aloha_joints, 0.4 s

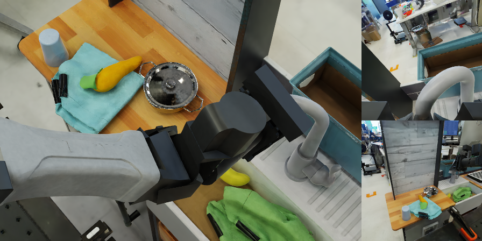R joints -17 154 109 22 -23 11, 657 -120 150, 92 13 -37, 0 -95 -32, 30. Camera 328 -326 822, 30 36 -88, 76 -64 0
[-0.290, 2.690, 1.896, 0.388, -0.396, 0.183, 0.40]

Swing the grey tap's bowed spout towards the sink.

[-0.387, 2.742, 2.032, 0.214, -0.719, -0.001, 0.24]
